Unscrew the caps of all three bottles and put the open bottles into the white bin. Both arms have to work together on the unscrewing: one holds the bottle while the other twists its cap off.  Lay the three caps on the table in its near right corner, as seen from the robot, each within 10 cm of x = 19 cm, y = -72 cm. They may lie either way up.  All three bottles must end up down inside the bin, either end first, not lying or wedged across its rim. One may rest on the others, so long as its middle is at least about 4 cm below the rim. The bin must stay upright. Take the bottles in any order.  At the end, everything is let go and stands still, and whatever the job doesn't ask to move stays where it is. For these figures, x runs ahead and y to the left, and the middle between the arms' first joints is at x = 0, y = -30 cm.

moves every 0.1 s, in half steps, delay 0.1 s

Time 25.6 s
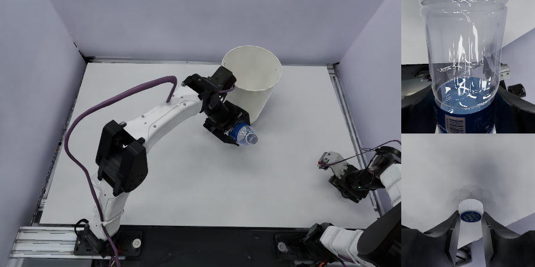C562 R622694297496598518564489576036 L535664333553585492566465567056

R468522486499500516500
R471520487498500514500
R481512491498500511500
R485508493499500508500
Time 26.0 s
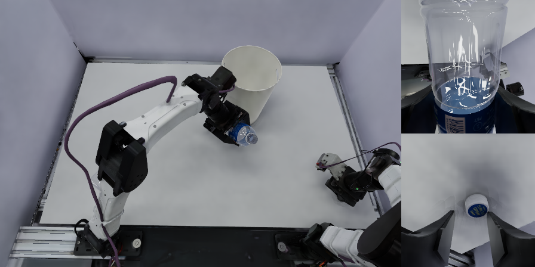C562 R620696297493598517564491576044 L535664333553584492566465567056

R485486493499500508500
R486462495497498507500
R463450507507496513512
R439438522515494517511
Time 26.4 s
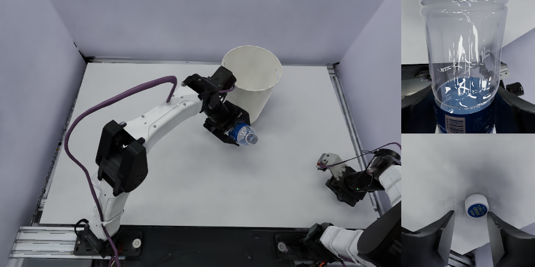C562 R619696296490598518565493576046 L535664333553584492566465567056

R436434534522492514508
R430438543529492513500
R427446546531494515500
R429456542529496516500
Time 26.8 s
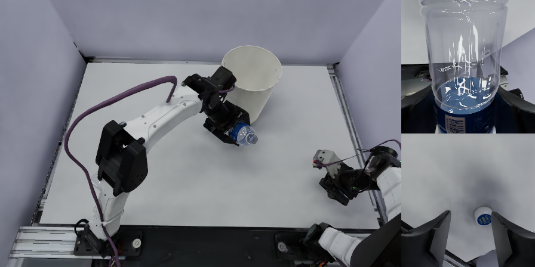C562 R609690300480594526561491579055 L535664333553584492566465567056

R421464538527494520500
R416470534528494524500
R428474530525496521500
R427466536531496522500
